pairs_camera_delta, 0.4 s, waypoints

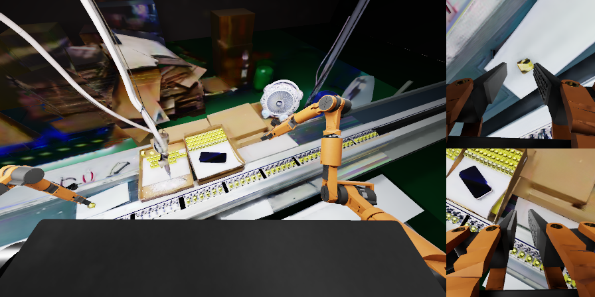R 216 -60 785, -39 27 88, 65 -60 47, 18. L -710 270 774, 1 58 81, 95 25 -18, 42. Base. Camera 921, 1 -61 -79

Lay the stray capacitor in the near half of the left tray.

R: position x=+0 y=+0 z=+0 grip=+1 | L: position x=-31 y=-39 z=-6 rotation rx=+0.0 ry=-8.1 rz=-9.8 grip=-10 | base forward=+0 left=+0 turn_left=+0.0
